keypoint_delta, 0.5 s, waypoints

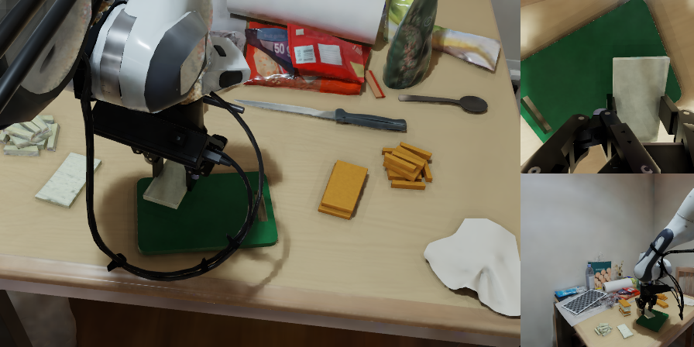R -65 681 583, -1 100 1, -94 -1 34, 44. Camera 743, 6 75 66, 100 -8 0

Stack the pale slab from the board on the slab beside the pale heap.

R359507529489499502515500494
